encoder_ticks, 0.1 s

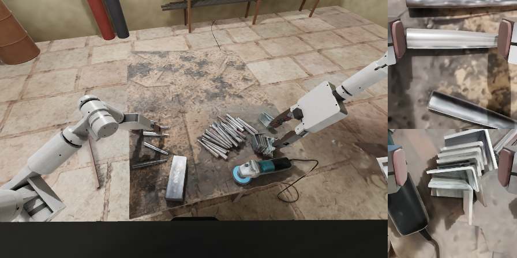R joints 150 -54 58 71 -109 104 -60, 505 -379 158, 8 36 -93, 98 -20 0, 101. L joints -111 -76 137 -108 -14 88 -48, 616 248 31, 40 -18 -90, -11 -98 14, 102. Torso joints 362. Base. Camera 65 2 812, 59 0 -81, -1 -100 0
3752,1431,2707,2855,810,3229,1364,101,788,1180,3604,817,1885,3050,1502,102,362,0,0,2048

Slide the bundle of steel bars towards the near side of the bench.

3752,1431,2707,2855,810,3229,1364,101,780,1145,3632,835,1911,3058,1479,102,362,0,0,2048
